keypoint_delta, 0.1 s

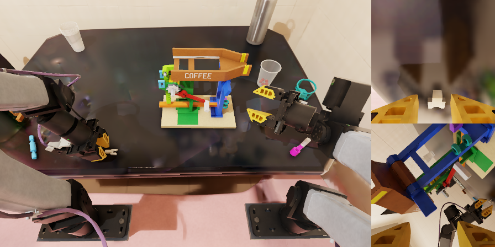R 180 389 338, -76 24 61, -23 78 -59, 39. L -241 529 270, 34 94 0, 2 0 100, 25. Camera 547, 0 82 57, 100 0 0

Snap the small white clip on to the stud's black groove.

R500500500501496503499504498 L500504502502500495502499504
